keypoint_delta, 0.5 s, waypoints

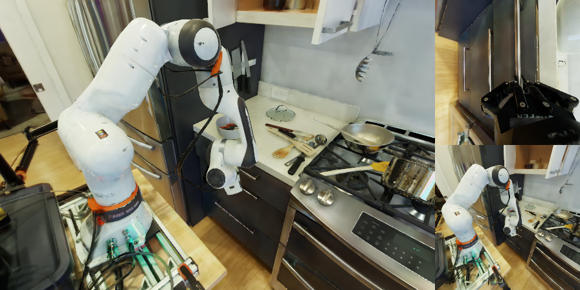R 80 707 796, 28 57 77, 45 -79 42, 13. Camera 627, -2 58 82, 100 3 0

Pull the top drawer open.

R435481432473525479467551473
